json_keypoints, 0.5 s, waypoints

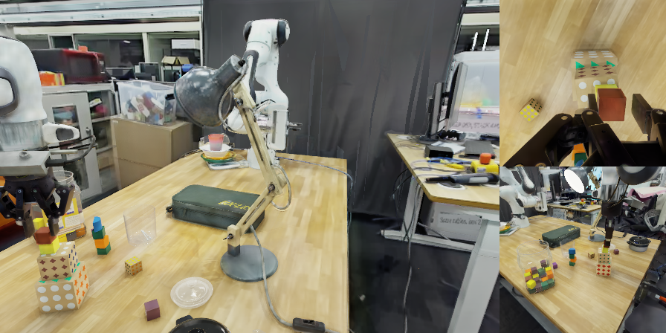R 394 127 179, 0 0 -100, -62 79 0, 39. Camera 145 -471 479, 83 46 -31, 49 -87 2
{"arm": {"points": [393.6, 127.0, 298.8, 411.7, 104.2, 178.7, 375.3, 150.7, 178.9]}}

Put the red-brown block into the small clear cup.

{"arm": {"points": [397.8, 127.4, 296.9, 403.7, 119.6, 176.9, 391.5, 135.7, 176.9]}}
